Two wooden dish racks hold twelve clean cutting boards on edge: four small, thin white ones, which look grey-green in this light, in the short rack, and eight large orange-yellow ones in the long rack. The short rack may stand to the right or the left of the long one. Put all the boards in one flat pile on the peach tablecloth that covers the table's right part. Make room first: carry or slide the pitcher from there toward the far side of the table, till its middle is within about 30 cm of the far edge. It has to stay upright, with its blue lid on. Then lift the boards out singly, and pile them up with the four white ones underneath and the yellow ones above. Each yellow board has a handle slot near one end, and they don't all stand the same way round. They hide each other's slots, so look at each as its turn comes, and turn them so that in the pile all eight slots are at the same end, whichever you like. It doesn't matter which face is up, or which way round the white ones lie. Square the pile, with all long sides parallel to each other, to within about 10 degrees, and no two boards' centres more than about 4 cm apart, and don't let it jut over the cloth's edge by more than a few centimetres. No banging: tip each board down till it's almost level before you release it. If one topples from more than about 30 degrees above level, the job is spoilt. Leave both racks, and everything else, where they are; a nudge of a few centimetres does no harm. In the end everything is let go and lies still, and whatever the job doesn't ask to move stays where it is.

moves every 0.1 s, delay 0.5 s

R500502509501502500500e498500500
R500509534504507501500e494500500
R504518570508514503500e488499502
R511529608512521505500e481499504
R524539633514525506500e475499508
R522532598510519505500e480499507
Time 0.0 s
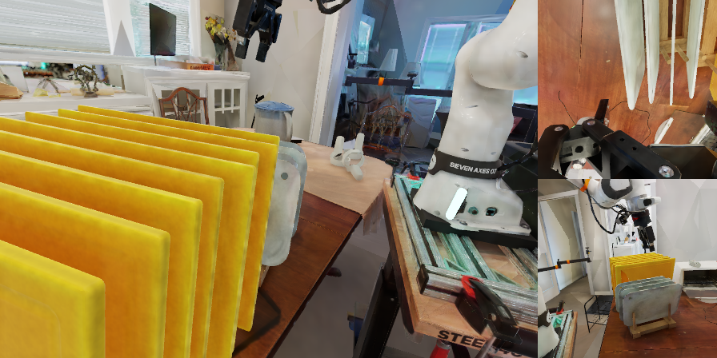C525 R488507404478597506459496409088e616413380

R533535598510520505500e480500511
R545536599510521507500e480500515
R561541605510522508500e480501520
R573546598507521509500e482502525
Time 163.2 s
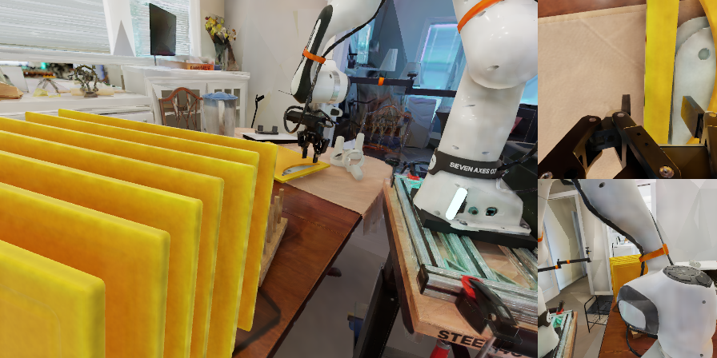C525 R545591485500600499434500575051e569434422

R495514506
R495511505
R496509504500498501460
R496509503500498501460
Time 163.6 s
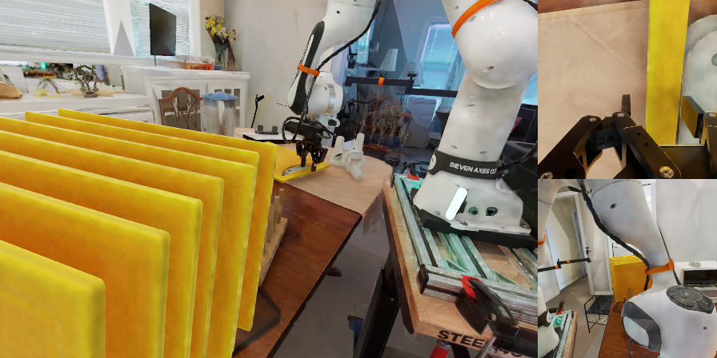C525 R545601486501600499434501575051e565440427

R496510503500498500460
R499510501499498500461
R501510498499498499467
R501510498499498499467
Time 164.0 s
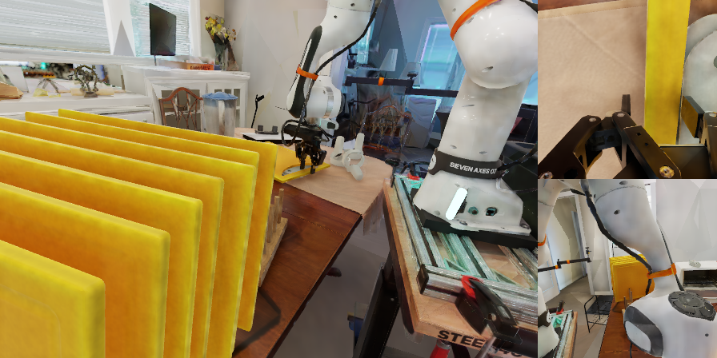C525 R544602487501600499434501575050e564442428

R501510498499498499467
R501510498
R501510498
R501510498
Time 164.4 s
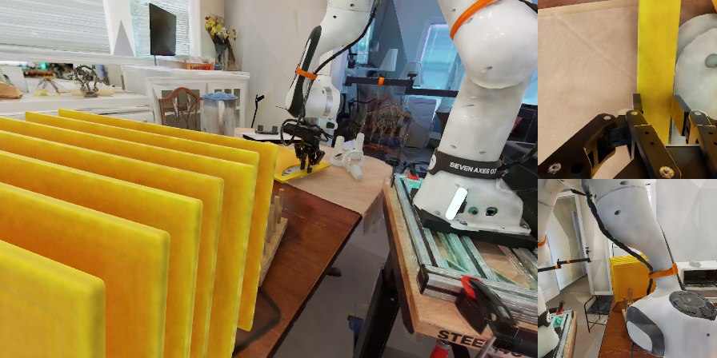C525 R543601488499600500433499575033e565442429

R501510498
R501507498
R501503498
R501499498
R501496498
R501496498
R501496498
R505496501499497499490
R509496503499495499490
R514496507499493499490
R519496510499491499490
R522496512499491499490
R522496512499491499490
R516496509499494499490
R513497508499494499490
R511497507499495499490
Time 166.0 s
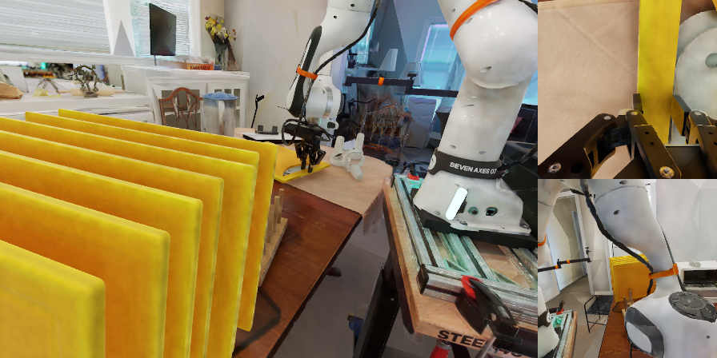C525 R545601489499600500431499572033e565442429

R509497506499496499490
R507499505499496499490
R506500504499497499490
R505503503499497499490
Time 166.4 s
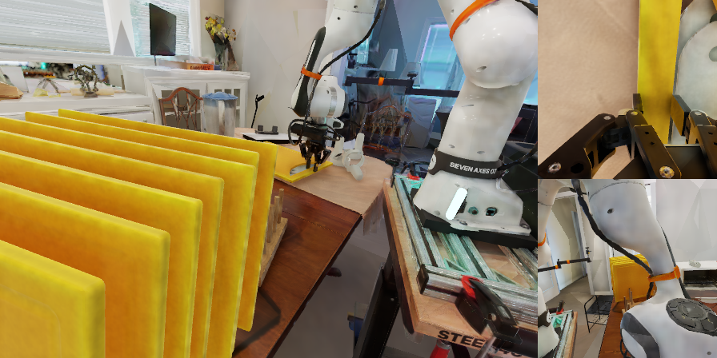C525 R550601492500600500426499567033e567442431

R504506502
R504506502
R504508502
R504510502
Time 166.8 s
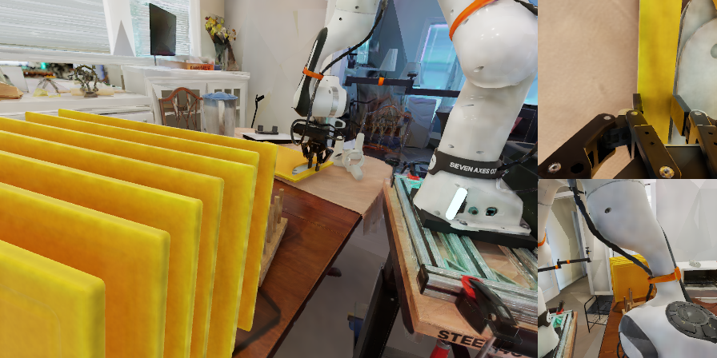C525 R552601494500600500424499565033e568442432

R504510502
R504510502
R504510502
R504510502
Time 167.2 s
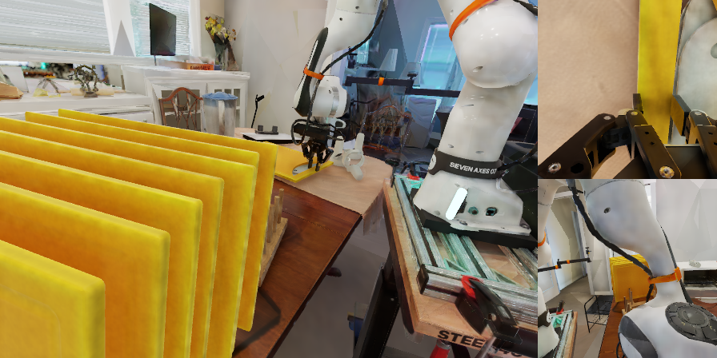C525 R552602494499600500424499565033e569442433

R504510502
R504510502
R504510502
R504510501
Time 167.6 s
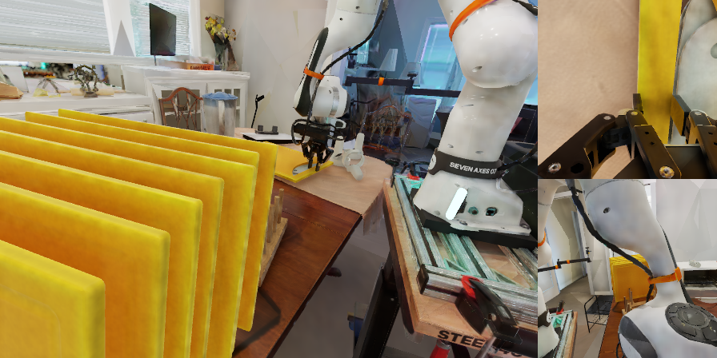C525 R552602494499600500424499565033e569442433

R504510501
R504510501
R504510501
R504510501
R504510501
R504507502499498498514
R504505502499498498513
R504505501499498498513
R504504502499498499508
R502501502
R501499503
R500498503
R499498502
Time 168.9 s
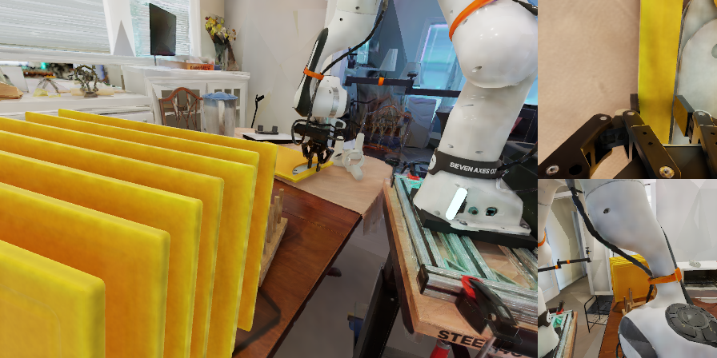C525 R552603494499600500424500565046e569443433

R499498501
hold
hold
hold
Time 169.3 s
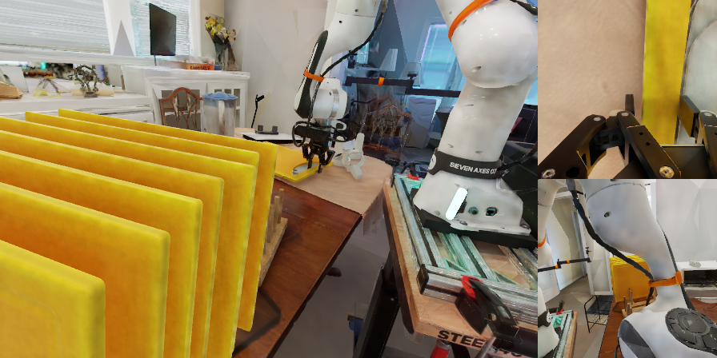C525 R553603494500600499423500564046e569444434

hold
hold
hold
hold
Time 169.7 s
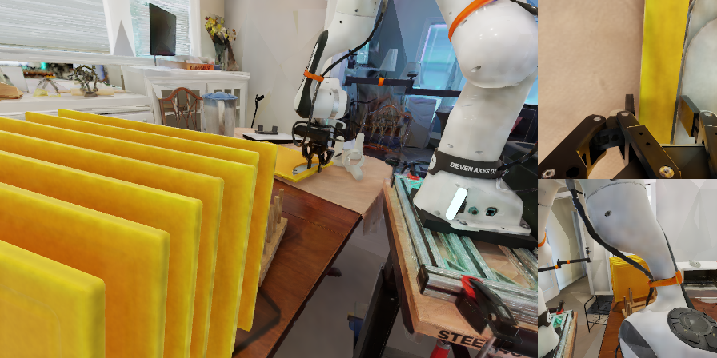C525 R553603495500600500422500563046e569444434

hold
hold
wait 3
R500499500500501500500
R500500500
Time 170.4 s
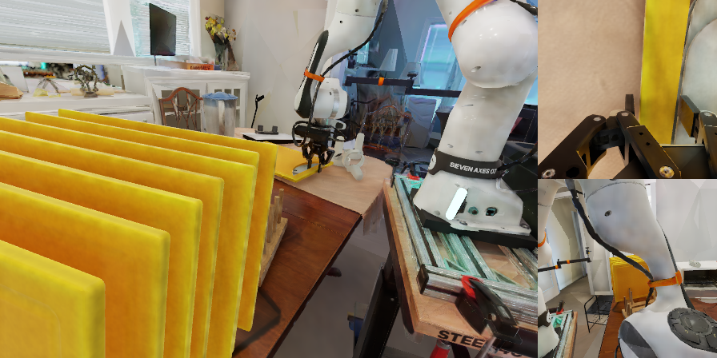C525 R553603494500600499422501563046e569444434

hold
hold
R500500500500501500460
R500500500500501500460
R500500500500501500460
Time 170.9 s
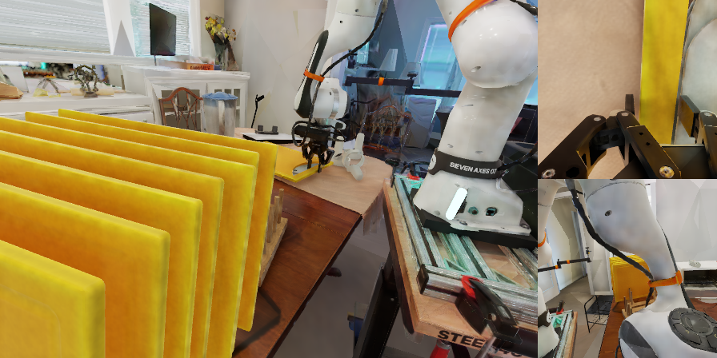C525 R553603494500600499423501564046e569444434

R501501499500500500467
R501501499500500500467
R501501499500500500467
hold
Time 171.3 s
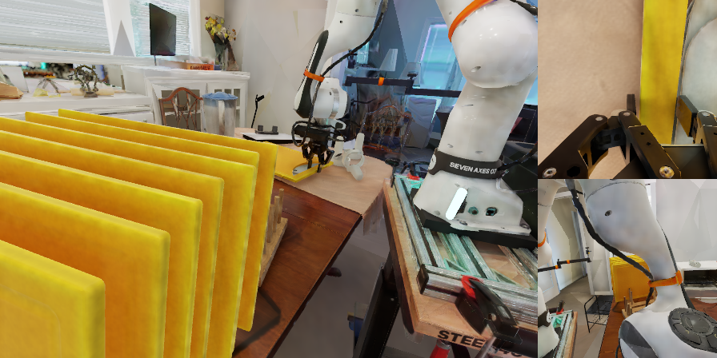C525 R553603495500600499423500564033e569444434

hold
hold
hold
hold
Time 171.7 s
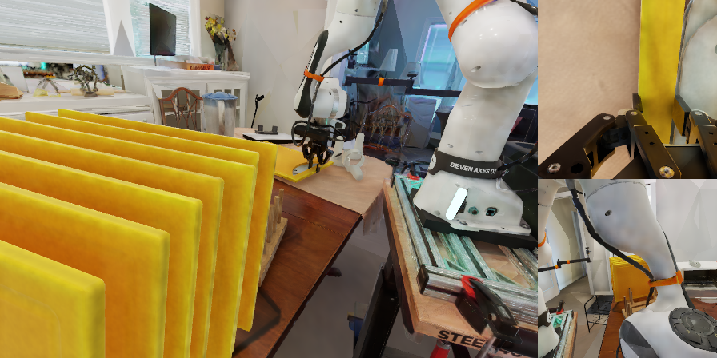C525 R553603495500600499423500564033e569444434

hold
R499501497500501500490
R498501495500502500490
R494501491500504500490
R491501486500506500490
R487501482500508500490
R484501480500508499490
R483501480501508499490
R483501480501508499490
R485501482501507499490
R488501485501505499490
R492501490501503499490
R496501493
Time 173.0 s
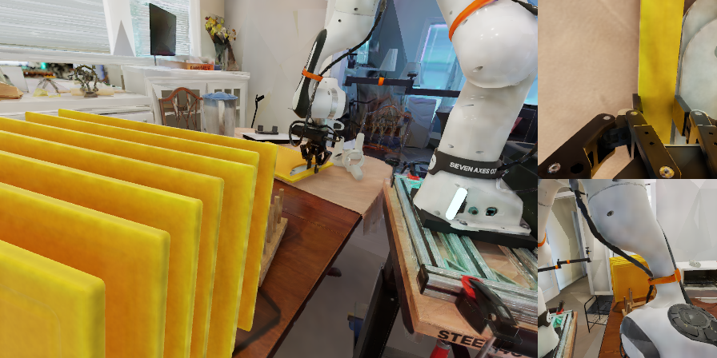C525 R549603491500600498428501570033e568443432

R497501495
R498501496
R499499497
R500497497
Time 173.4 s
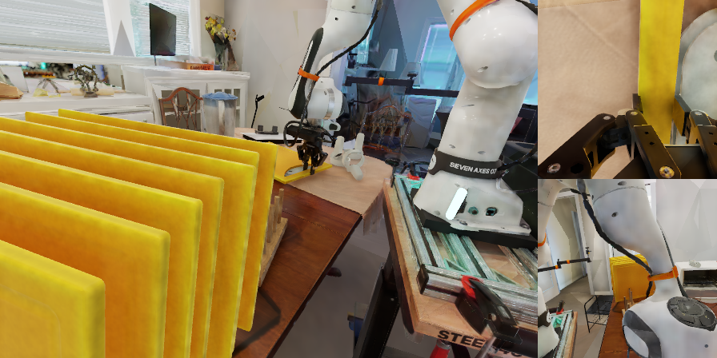C525 R546603487500600498432501574033e566443430

R500494498
R500491498
R501488499
R501486499
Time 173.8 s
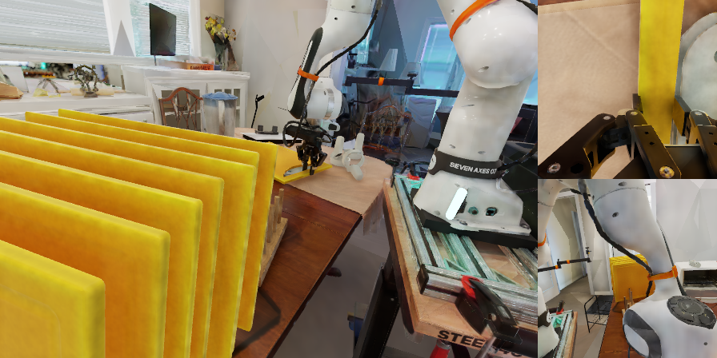C525 R545603487500600498433501574033e565443430

R501485500
R501484500
R501485501
R500485501
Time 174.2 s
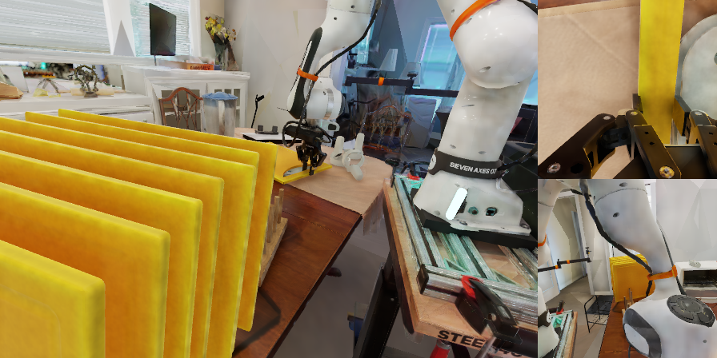C525 R545603486500600498433501575033e565443429

R500486502
R499486502
R499486502
R499487503
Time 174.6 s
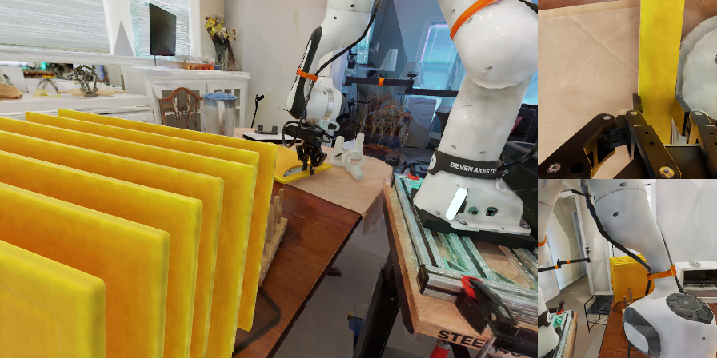C525 R545603486501600498433502575033e564442429

R498489503
R498492503
R498496503
R499499503
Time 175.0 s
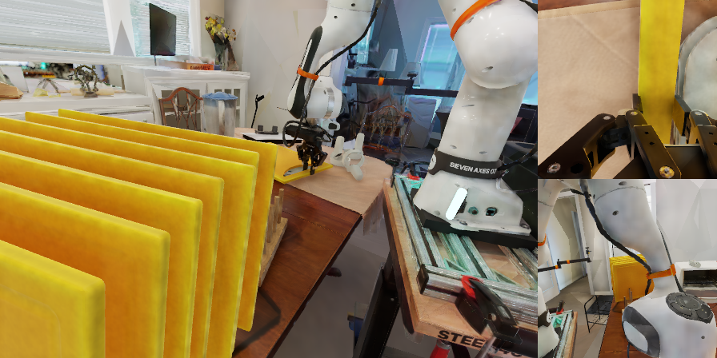C525 R546602485501600498433502574033e565441428

R499501503
R499502503
R498502503
R498502503
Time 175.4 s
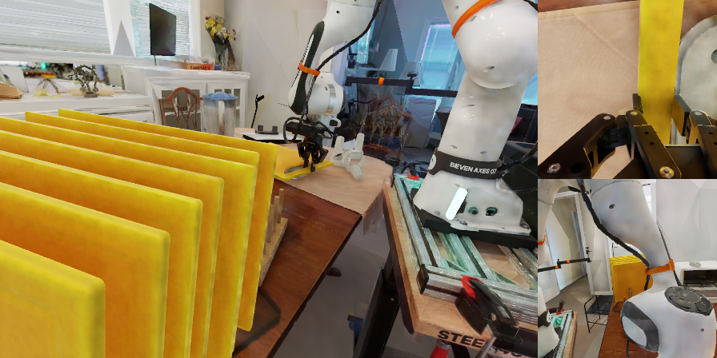C525 R546599485500600498433502574033e566440426

R498502503
R498502503
R498502502
R499502502
R499502502
R501502504501498500490
R503502506
R507503510501496500490
R512503513501494500490
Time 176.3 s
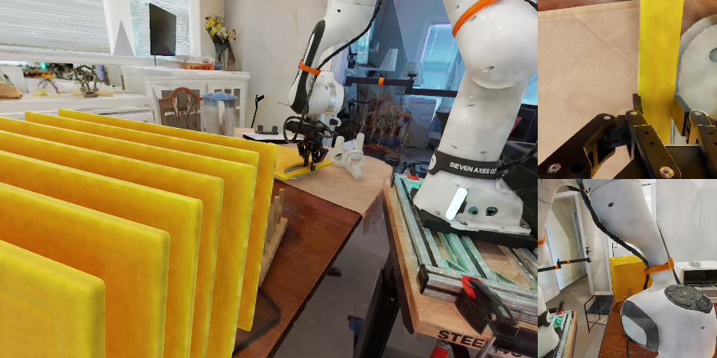C525 R546598486500600499433501574033e566439426

R516503516500492500490
R518504518500491500490
R518504518500491500490
R517504517500491501490
R515504514499493501490
R513504511499494501490
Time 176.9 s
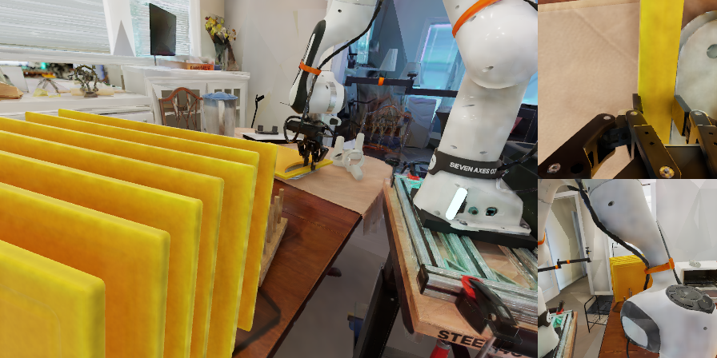C525 R547598488501600499431501572033e567439427

R509504507499496501490
R505504503498497501490
R503507500
R503510499
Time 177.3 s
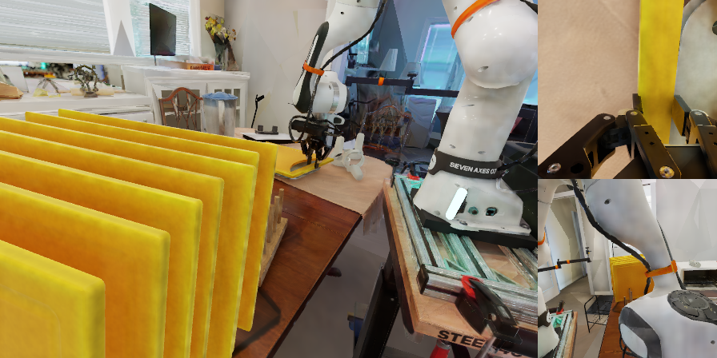C525 R551598493501600500425500566033e568440430

R503513499
R502516499
R502516498
R502518498
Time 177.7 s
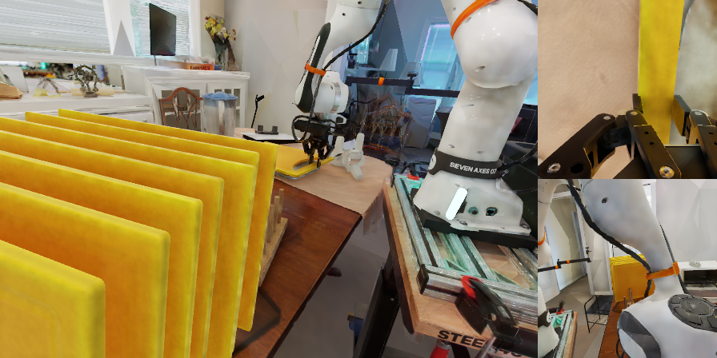C525 R553598495501600501424500565033e569440431

R503519498
R503518497
R503517497
R503515497
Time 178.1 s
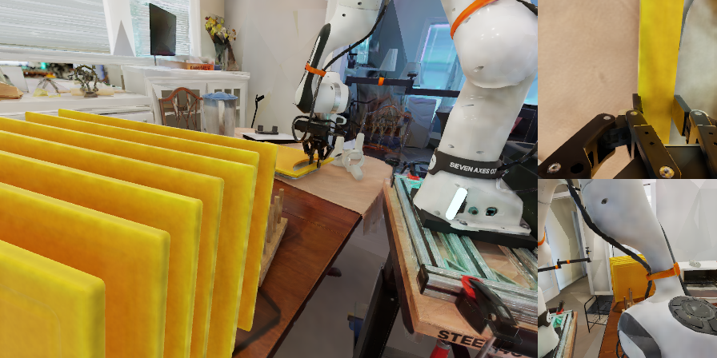C525 R553599496500600500423500564033e570441432

R503514497
R503513497
R503513497
R503512497
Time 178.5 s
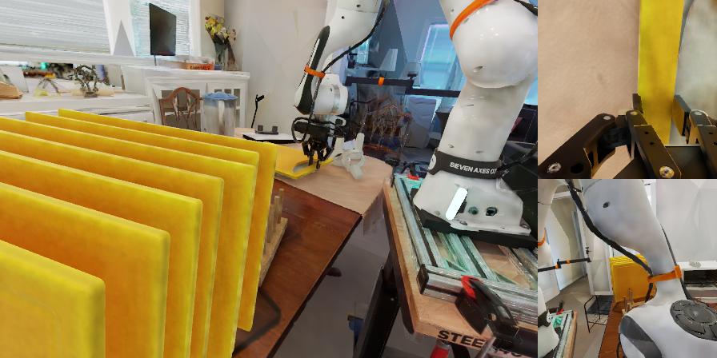C525 R553600496500600500423500564033e570442433

R502509496
R502506496
R502504496
R502504496
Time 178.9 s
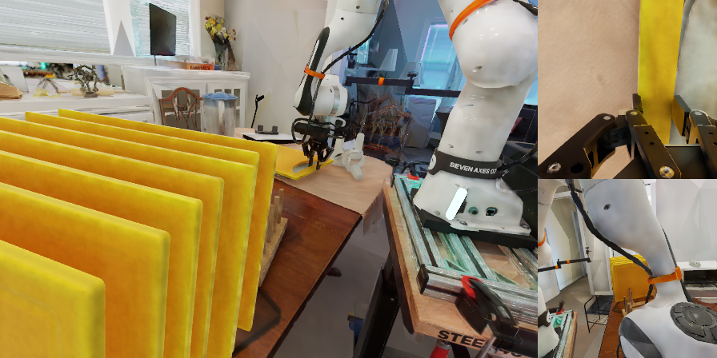C525 R553601496500600500423500564033e569443434

R502504496
R502504496
R502504496
R502504496
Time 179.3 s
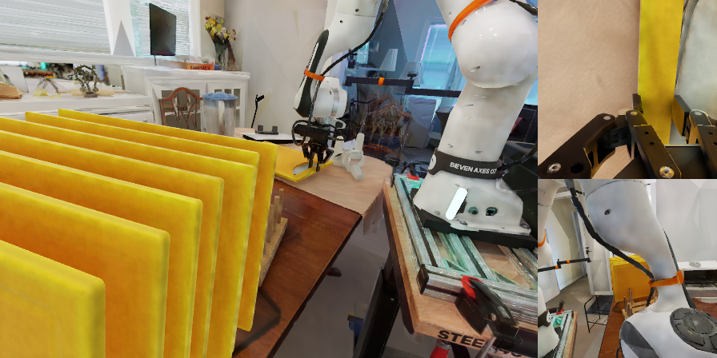C525 R553603496500600500423500564033e569444435

R502504496
R502504496
R502504496
R502504496
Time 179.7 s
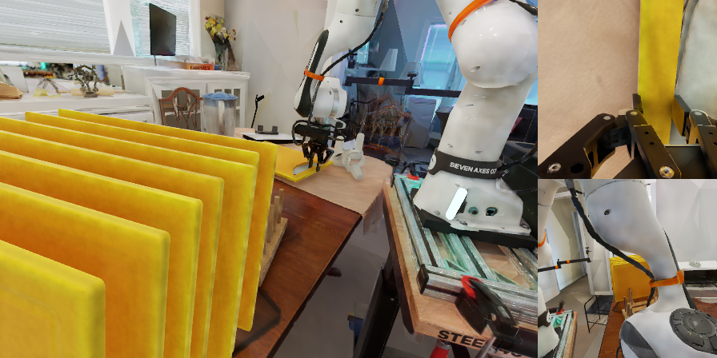C525 R553603496499600500423500564033e569444435

R502502496500500499515
R502500496500500499515
R502489496500500499515
R502477498500500499509
R500451500501500500490
R500428500501500500490
R496411491500501500492
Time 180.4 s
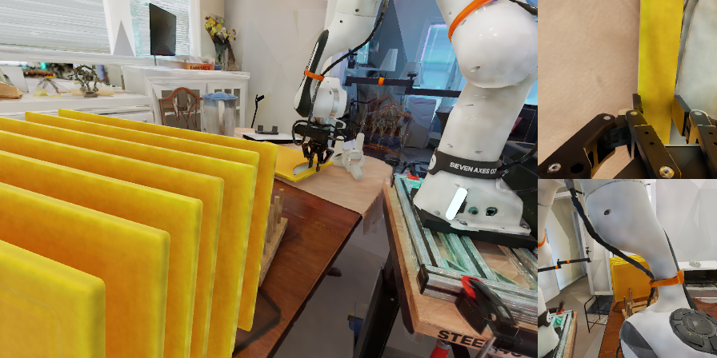C525 R553603496500600499423500563039e569444435

R496425486
R493424477498504500500
R498446477498504499500
R501463481498504499500
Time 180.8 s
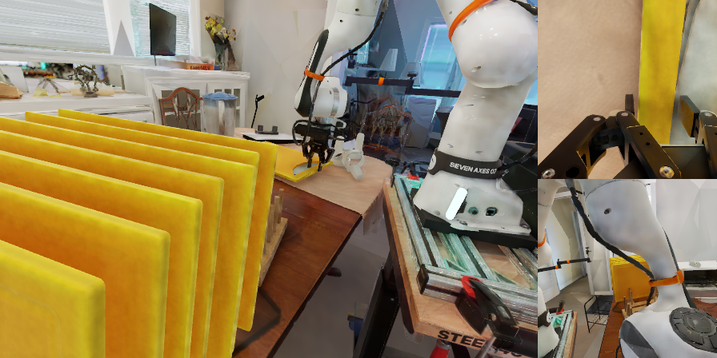C525 R553599497500600501421500562037e571441432

R504477485498504499500
R506485488498504498500
R506488491499504498500
R505487492499504498500
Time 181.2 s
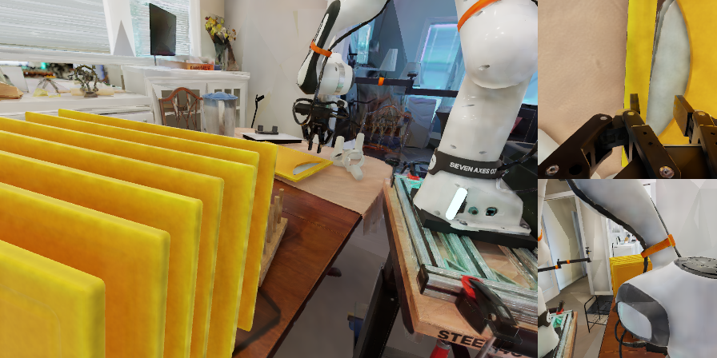C525 R550580496499600501421499561037e575431423

R502487493499504499500
R501489495499503500500
R500493497
R501497499
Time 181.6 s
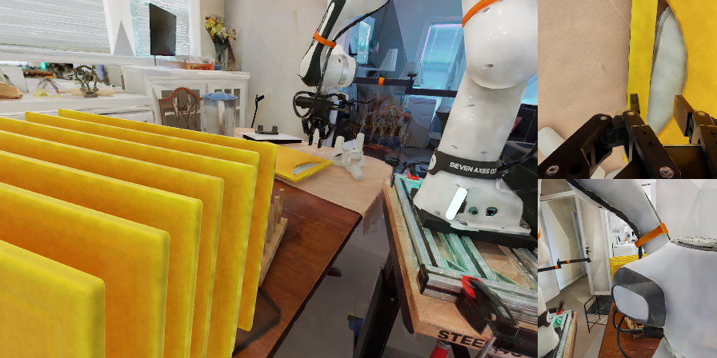C525 R550577494500600500421500561037e578427419

hold
R500502501
R499503502
R499502502
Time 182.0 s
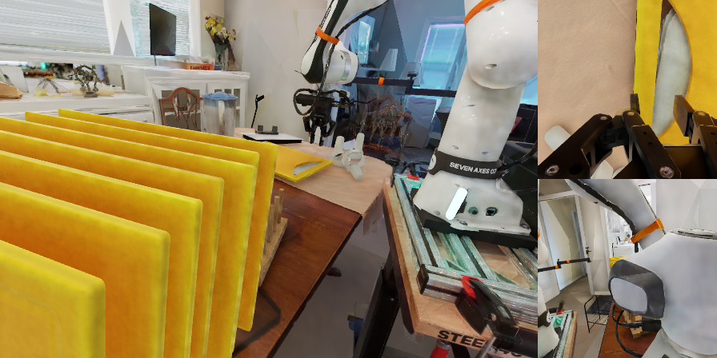C525 R551574492500600499422501563037e579426417

R499502502
R499502502
R499502502
R499502502
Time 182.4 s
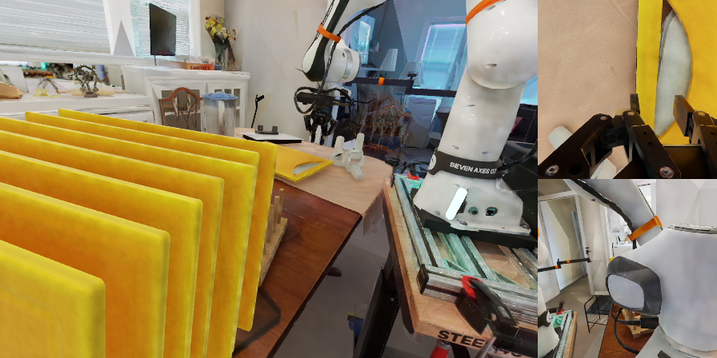C525 R551574492500600499423501563037e579425416

R499502502
R479497492500494501500e498499496
R428480462498478505500e499493481
R363453409495455510500e505483460
R379454416495460510500e507484463
R422463439497473508500e511486473
R412442399496458510500e523481464
R442454424497466507500e521485474
R409420345496442511500e534479456
R436436377497455509500e530484466
